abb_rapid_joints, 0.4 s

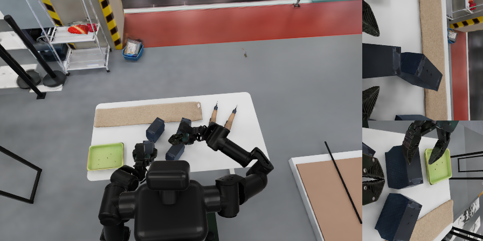R joints -37 -47 45 -122 -35 46 37, 411 5 175, 14 79 -60, 99 -17 1, 0. L joints 17 10 -8 -151 32 72 32, 395 152 132, 79 -5 -62, -7 -100 0, 84. Camera -157 -48 1408, 50 -2 -87, -6 -100 -2
T_ROB_R: MoveAbsJ [-37.1,-47.1,45.0,-121.7,-34.7,45.6,36.7], vmax, fine, tool0;
T_ROB_R: g_MoveTo 0.0;
T_ROB_L: MoveAbsJ [17.4,10.1,-8.0,-150.9,31.9,72.1,32.0], vmax, fine, tool0;
T_ROB_L: g_MoveTo 83.5;

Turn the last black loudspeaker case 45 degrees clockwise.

T_ROB_R: MoveAbsJ [-36.8,-47.3,44.9,-122.0,-34.8,45.6,36.6], vmax, fine, tool0;
T_ROB_L: MoveAbsJ [17.3,11.8,-8.2,-150.1,34.8,70.7,34.4], vmax, fine, tool0;
